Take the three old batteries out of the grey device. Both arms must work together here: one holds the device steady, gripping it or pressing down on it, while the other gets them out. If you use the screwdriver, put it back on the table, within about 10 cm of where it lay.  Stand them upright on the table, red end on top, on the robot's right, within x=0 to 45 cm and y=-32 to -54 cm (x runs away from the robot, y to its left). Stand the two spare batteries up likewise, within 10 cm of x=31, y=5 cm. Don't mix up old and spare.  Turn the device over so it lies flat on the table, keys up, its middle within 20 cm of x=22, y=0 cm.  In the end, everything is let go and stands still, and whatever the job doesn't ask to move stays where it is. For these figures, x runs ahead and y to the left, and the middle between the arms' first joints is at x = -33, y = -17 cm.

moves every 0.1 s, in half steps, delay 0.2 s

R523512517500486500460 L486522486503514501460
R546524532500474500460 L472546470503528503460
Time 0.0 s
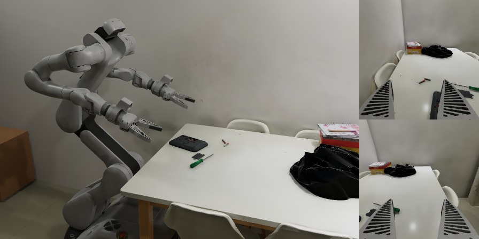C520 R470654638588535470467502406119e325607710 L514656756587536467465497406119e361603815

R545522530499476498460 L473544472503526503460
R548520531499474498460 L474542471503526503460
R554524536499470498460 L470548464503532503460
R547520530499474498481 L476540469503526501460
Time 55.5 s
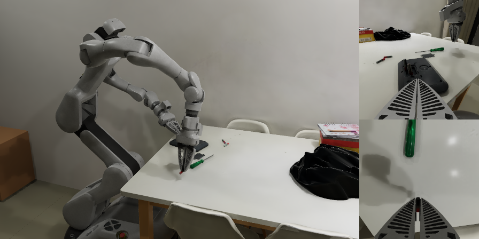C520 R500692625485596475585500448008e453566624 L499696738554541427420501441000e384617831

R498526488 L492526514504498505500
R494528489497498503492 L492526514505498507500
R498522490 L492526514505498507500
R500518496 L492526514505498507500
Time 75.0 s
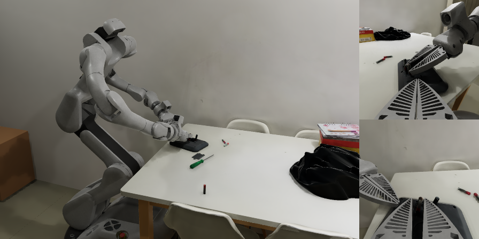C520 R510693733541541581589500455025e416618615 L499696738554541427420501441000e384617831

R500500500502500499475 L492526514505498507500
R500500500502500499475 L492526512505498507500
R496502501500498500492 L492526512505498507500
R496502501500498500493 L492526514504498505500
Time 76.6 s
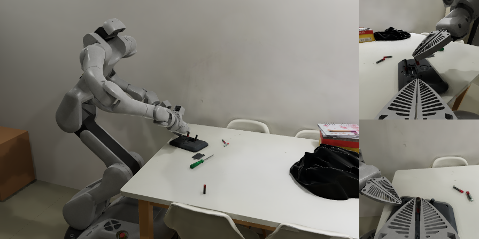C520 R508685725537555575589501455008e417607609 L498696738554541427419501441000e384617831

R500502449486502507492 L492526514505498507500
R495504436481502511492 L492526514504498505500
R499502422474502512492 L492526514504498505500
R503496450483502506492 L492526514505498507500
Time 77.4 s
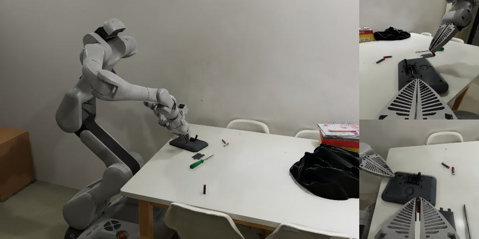C520 R507687702529577557588501453008e418596605 L498696738554541427419501441000e384617831

R500502449486502507492 L492526514504498505500
R501502434480502509492 L492526514504498505500
R501502421474502512492 L492526514504498505500
R502500448483500506492 L492526514505498507500
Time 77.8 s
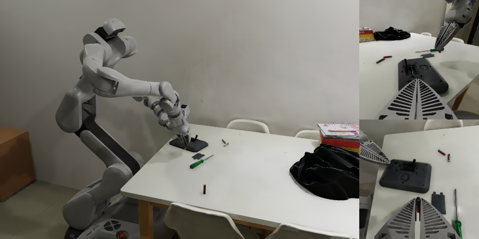C520 R505688690523585547588502453008e421593605 L498696738554541427419501441000e384617831

R504498447483500506492 L492526514505498507500
R499502434480502509492 L492526514505498507500
R501502421476502511492e527488509 L492526514505498507500
R503500450484502508492e517496506 L492526514505498507500
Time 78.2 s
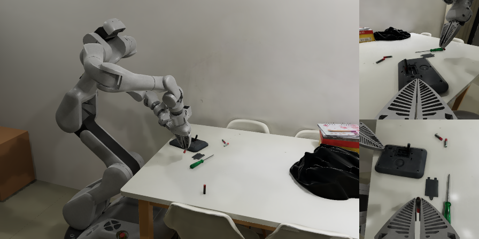C520 R504689678517592535588502452008e425590605 L498696738554541427419501441000e384617831

R500502453484502508492 L492526514504498505500
R494504438481500511492 L492526514504498505500
R499502422476502511492 L492526514505498507500
R505496449485502506492 L492526514505498507500
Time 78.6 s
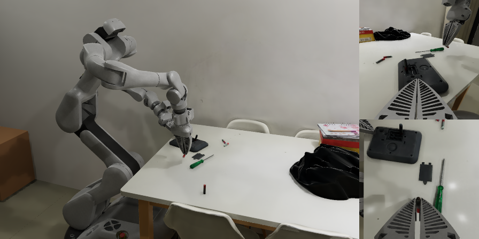C520 R503690667511597523587502451008e429587607 L498696738554541427419501441000e384617831

R503498450485500506492 L492526514505498507500
R499500434480502509492 L492526514505498507500
R501500423474502512492 L492526514505498507500
R505496451483500506492 L492526514504498505500
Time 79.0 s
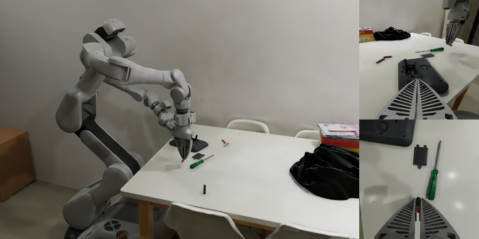C520 R502691655504599511587502451008e434584609 L498696738554541427419501441000e384617831

R504496454485500506492 L492526514504498505500
R499500434480502509492 L492526514504498505500
R499500422476502511492 L492526514505498507500
R506496453485500506492 L492526514505498507500
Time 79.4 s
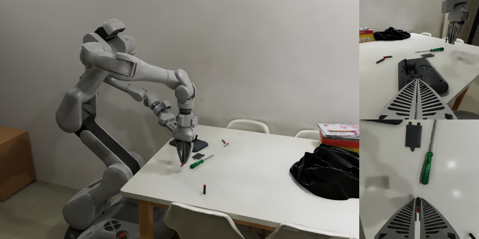C520 R501692643497600498587502450008e439581611 L498696738554541427419501441000e384617831

R506496453485500506492e528474519 L492526514505498507500
R500500436480502509492e533472526 L492526514505498507500
R508494435477502508492 L492526514505498507500
R509494456485500506492 L492526514504498505500
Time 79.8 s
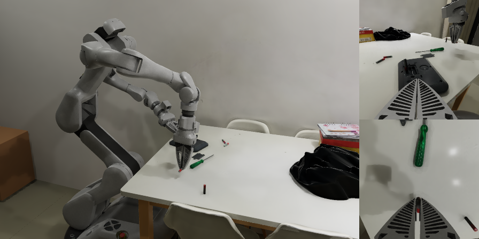C520 R499693631489598485586502449008e443577615 L498696738554541427419501441000e384617831

R506508470491500503492 L492526514504498505500
R504520477492500503492 L492526514505498507500
R499524481492500503492 L492526514505498507500
R500520487 L492526514505498507500
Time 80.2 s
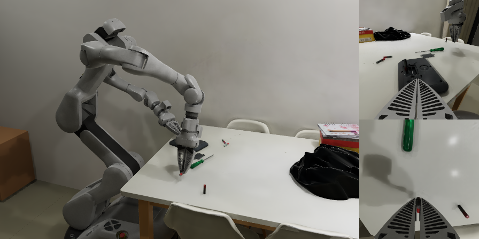C520 R500693623486596476586500448008e448576618 L498696738554541427419501441000e384617831

R501516491 L492526514504498505500
R502516495e507496508 L492526514504498505500
R503516497e510494509 L492526514505498507500
R510508498 L492526514505498507500
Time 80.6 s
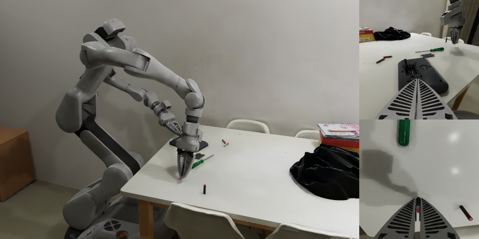C520 R499698620484595474585500448008e449578620 L498696738554541427419501441000e384617831

R508506499 L492526514505498507500
R502508499 L492526514505498507500
R502510499 L492526514505498507500
R503510501 L492526514504498505500
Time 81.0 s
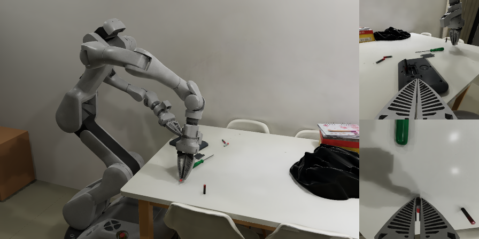C520 R500699620484595473586500448008e450578621 L498696738554541427419501441000e384617831

R503506501 L492526514504498505500
R503502501 L492526514505498507500
L492526514505498507500
L492526514505498507500
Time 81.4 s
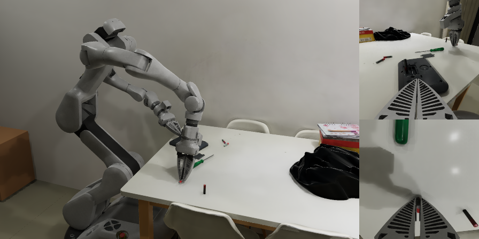C520 R499701620484595473586500448008e450579621 L498696738554541427419501441000e384617831

L492526514504498505500
L492526514504498505500
L492526514505498507500
L492526514505498507500
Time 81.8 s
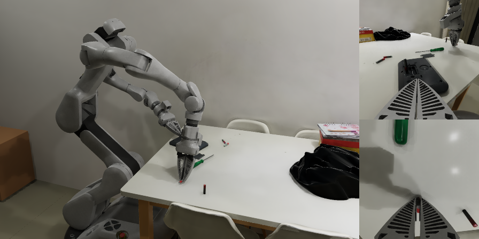C520 R500701620484595473586500448008e450579621 L498696738554541427419501441000e384617831

L492526514505498507500
L492526514505498507500
L492526514505498507500
R500500500500500500516 L492526514504498505500
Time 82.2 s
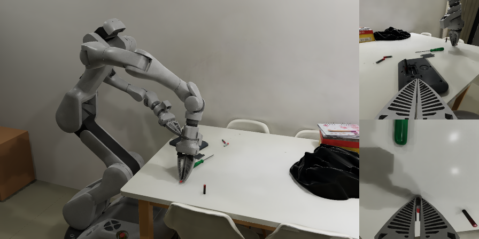C520 R500701620484595473586500448008e450579621 L498696738554541427419501441000e384617831

R500500500500500500516 L492526514504498505500
R500500500500500500515 L492526514504498505500
L492526514505498507500
L492526514505498507500
L492526514505498507500
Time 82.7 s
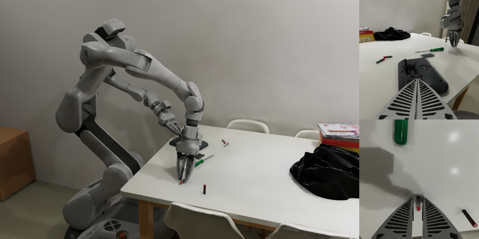C520 R500701620484595473586500448023e450579621 L498696738554541427419501441000e384617831

L492526514505498507500
L492526514505498507500
L492526514504498505500
R499498498512500493500 L492526514504498505500
R499496498526500484500 L492526514505498507500
R497492492533500479500 L492526514505498507500
R497492492535502479500 L492526514505498507500
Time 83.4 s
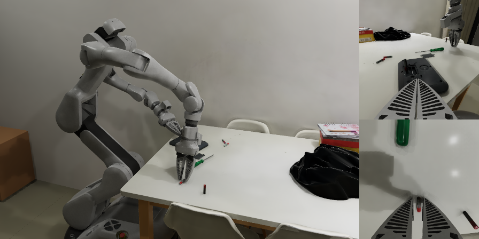C520 R500701621488597479586500449023e446578618 L498696738554541427419501441000e384617831

R498494488533502479500 L492526514505498507500
R498496488533502479500 L492526514504498505500
R495496491534502481500 L492526514504498505500
R493496492534500481500 L492526514505498507500
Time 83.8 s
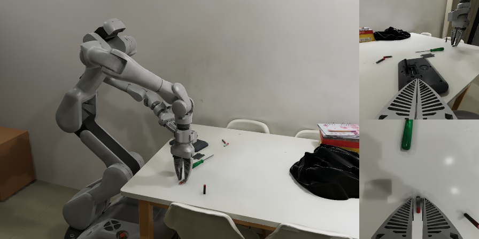C520 R500700620502600502586499449023e427577605 L498696738554541427419501441000e384617831

R493498488531502480500 L492526514505498507500
R490502489532502482500 L492526514505498507500
R488502490534502481500 L492526514504498505500
R490502491534500481500 L492526514504498505500
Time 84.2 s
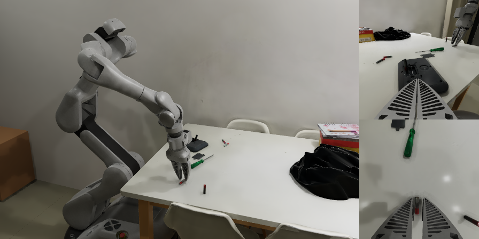C520 R501699620515596523586499449023e412580600 L498696738554541427419501441000e384617831

R486506492532500484500 L492526514505498507500
R486510492532500484500 L492526514505498507500
R485514493529500485500 L492526514505498507500
R483518494523500487500 L492526514505498507500
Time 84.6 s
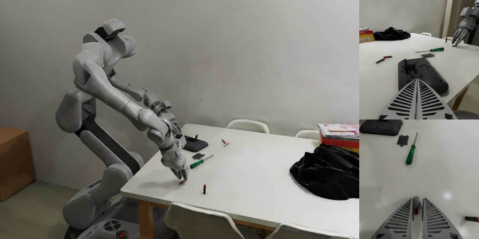C520 R501698619528585544586499449023e403587600 L498696738554541427419501441000e384617831

R485518499513500495500 L492526514505498507500
R485520501 L492526514504498505500
R494510502 L492526514504498505500
R496504501 L492526514504498505500
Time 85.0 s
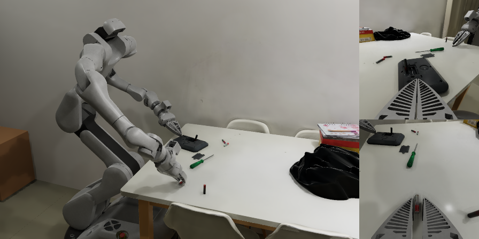C520 R499700618536574557585499448023e403595602 L498696738554541427419501441000e384617831

R496502501 L492526514505498507500
R496502501 L492526514505498507500
R496502501 L492526514505498507500
R496500501 L492526514505498507500
L492526514505498507500
L492526514504498505500
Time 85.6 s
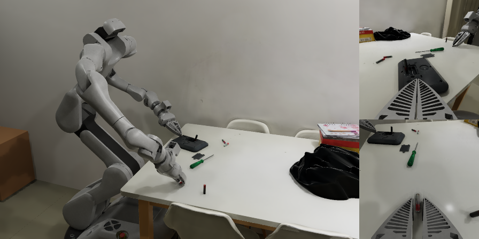C520 R499700618535574557585500448023e403595602 L498696738554541427419501441000e384617831

L492526514504498505500
R500500500500500500477 L492526514505498507500
R500500500500500500477 L492526514505498507500
R500500500500500500492 L492526514505498507500
R500500500500500500493 L492526514505498507500
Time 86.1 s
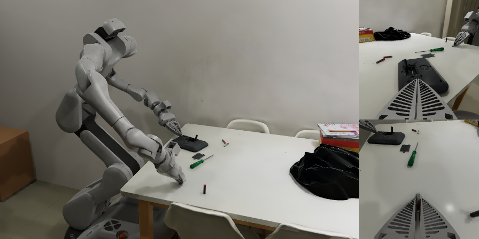C520 R499700618535574557585500448008e403595602 L498696738554541427419501441000e384617831

R500500500500500500493 L492526514505498507500
L492526514504498505500
L492526514504498505500
R500482500494498500493 L492526514504498505500
R500462500488496502493 L492526514505498507500
R509442495478492504493 L492526514505498507500
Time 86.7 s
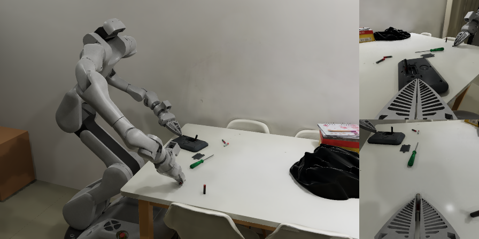C520 R498700618534575557586500449008e403594601 L498696738554541427419501441000e384617831

R514436493467490504493 L492526514505498507500
R525446493463490503493 L492526514505498507500
R530462493463488503493 L492526514505498507500
R530478493463488505493 L492526514504498505500
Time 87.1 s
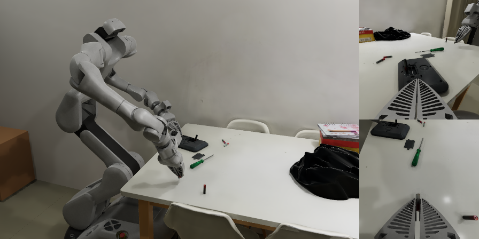C520 R498692618527585545589495455008e400586600 L498696738554541427419501441000e384617831

R531486497463486505493 L492526514504498505500
R529494498462486506493 L492526514505498507500
R529498498462486506493 L492526514505498507500
R529500498462486506493 L492526514505498507500
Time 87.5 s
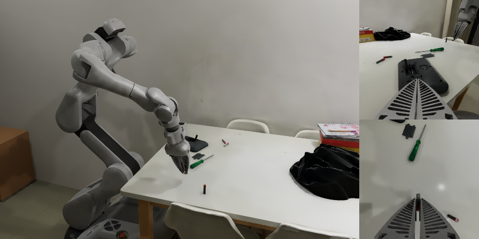C520 R503688616520595524593489465008e405579599 L498696738554541427419501441000e384617831

R529502498460486508493 L492526514505498507500
R529502498460486508493 L492526514504498505500
R531502497460484508493 L492526514504498505500
R529504498462484508493e583496533 L492526514505498507500
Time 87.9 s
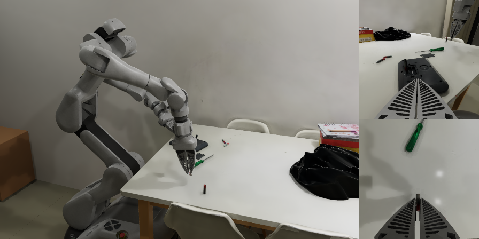C520 R508689615514599499596486477008e418574602 L498696738554541427419501441000e384617831

R525506499462484508493e581502540 L492526514505498507500
R520510503462486508493 L492526514505498507500
R523508500460486508493 L492526514504498505500
R527506499460486508493 L492526514504498505500
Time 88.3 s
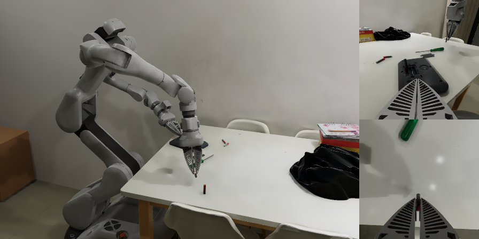C520 R514689614511596474599486490008e435572609 L498696738554541427419501441000e384617831

R527506499460484508493 L492526514505498507500
R528506500462484508493 L492526514505498507500
R528506500462486508493 L492526514505498507500
R530506500460486508493 L492526514505498507500
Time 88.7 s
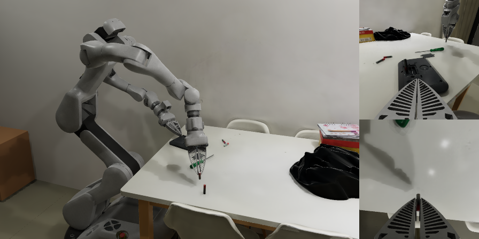C520 R518689613510586450600491503008e451573622 L498696738554541427419501441000e384617831

R531508503460484508493 L492526514505498507500
R524518508474488505493 L492526514504498505500
R514524510486494503493 L492526514504498505500
R507522502492496501493 L492526514504498505500
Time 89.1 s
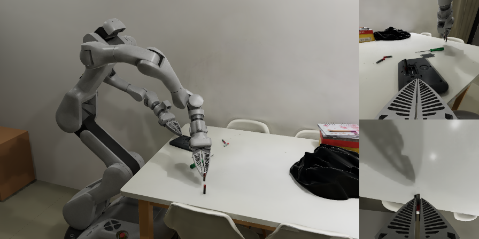C520 R523690611510572432599498512008e461578636 L499696738554541427419501441000e384617831

R504518500494496502493 L492526514505498507500
R502514499e508504521 L492526514505498507500
R502512499e507500519 L492526514505498507500
R510508503 L492526514505498507500
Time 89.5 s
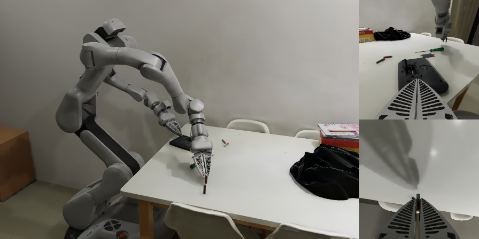C520 R524694612511567427599501515008e464584642 L498696738554541427419501441000e384617831

R506506500 L492526514505498507500
R502510499 L492526514504498505500
R502508499 L492526514504498505500
R502508499 L492526514505498507500
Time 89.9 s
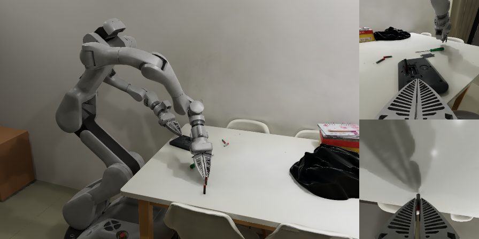C520 R525696612511567427599501516008e464584644 L498696738554541427419501441000e384617831

R501508497 L492526514505498507500
R501506497 L492526514505498507500
Re503498508 L492526514505498507500
L492526514505498507500
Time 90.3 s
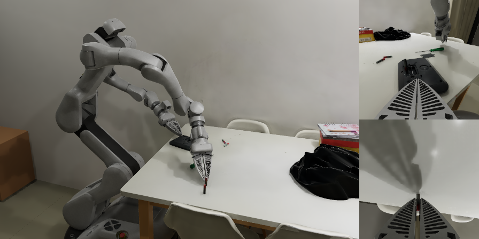C520 R525697612511567427599501516008e464585645 L499696738554541427419501441000e384617831

R504500500 L492526514504498505500
L492526514504498505500
L492526514504498505500
L492526514505498507500
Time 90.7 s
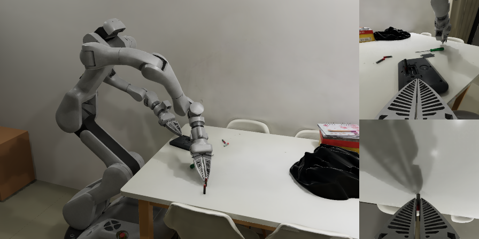C520 R525697612511567427599501516008e465585645 L498696738554541427419501441000e384617831

L492526514505498507500
L492526514505498507500
L492526514505498507500
L492526514505498507500
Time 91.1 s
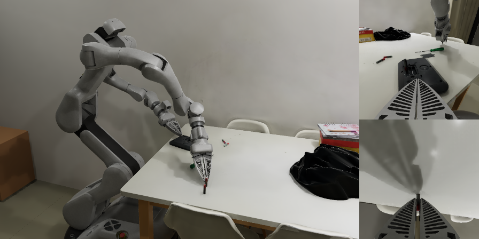C520 R525697612512567427599501516008e465585645 L498696738554541427419501441000e384617831

R498500501500502500519 L492526514504498505500
R498500501500502500519 L492526514504498505500
R498500501500500500516 L492526514505498507500
L492526514505498507500
L492526514505498507500
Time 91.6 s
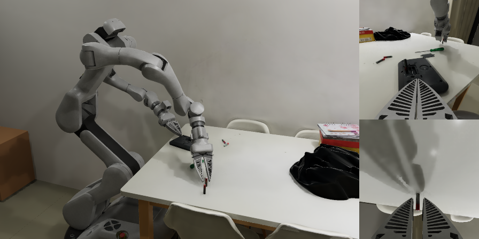C520 R525697612512567427599500516024e465585646 L498696738554541427419501441000e384617831

L492526514504498505500
L492526514504498505500
L492526514505498507500
L492526514505498507500
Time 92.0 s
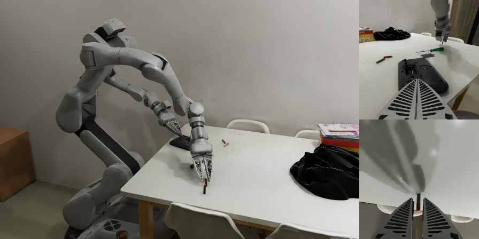C520 R525697612511567427599501516024e465585645 L498696738554541427419501441000e384617831

R500488511 L492526514505498507500
R499474520 L492526514505498507500
R499460526 L492526514505498507500
R497452527 L492526514504498505500
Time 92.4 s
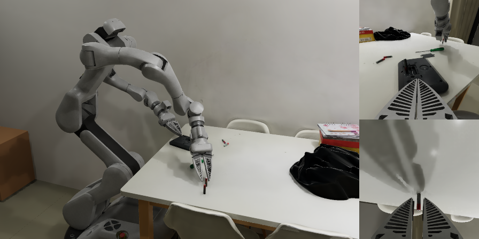C520 R524696613511567427599501516024e465583646 L499696738554541427419501441000e384617831

R497444537506502498500 L492526514504498505500
R496440548514504497500 L492526514504498505500
R497460555526506495500 L492526514505498507500
R494482560536508493500e481450454 L492526514505498507500
